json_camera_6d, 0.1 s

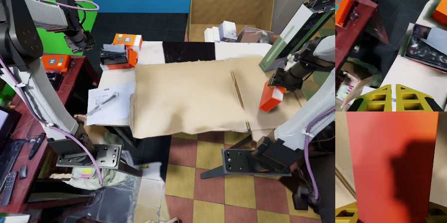R 491 -109 713, 8 28 96, 90 39 -19, 37. L -372 -290 721, -23 -4 97, 90 -40 20, 0. Camera 744, -2 -42 -91
{"right": {"position": [0.491, -0.109, 0.713], "rotation": [0.430, -0.876, 0.220, 0.899, 0.394, -0.192], "gripper": 0.037}, "left": {"position": [-0.372, -0.290, 0.721], "rotation": [-0.377, -0.918, -0.126, 0.898, -0.395, 0.195], "gripper": 0.000}}

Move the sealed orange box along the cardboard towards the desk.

{"right": {"position": [0.490, -0.125, 0.695], "rotation": [0.426, -0.885, 0.189, 0.900, 0.391, -0.196], "gripper": 0.031}, "left": {"position": [-0.370, -0.296, 0.714], "rotation": [-0.359, -0.921, -0.148, 0.909, -0.381, 0.168], "gripper": 0.000}}
